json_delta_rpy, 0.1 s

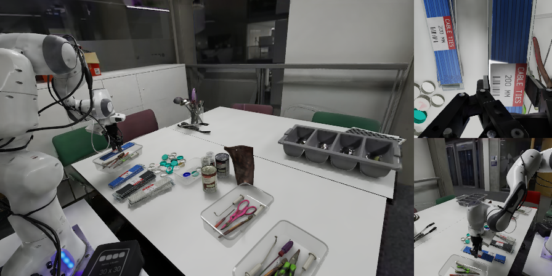R 404 413 128, 2 -1 -100, -18 98 -1, 48. Camera 27 -674 627, 65 64 -41, 68 -73 -7

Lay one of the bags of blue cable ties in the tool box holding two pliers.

{"arm": {"position": {"x": 4.5, "y": 13.5, "z": -2.6}, "rotation": {"roll": 0.1, "pitch": 0.0, "yaw": 0.7}, "grip": 0.10}}
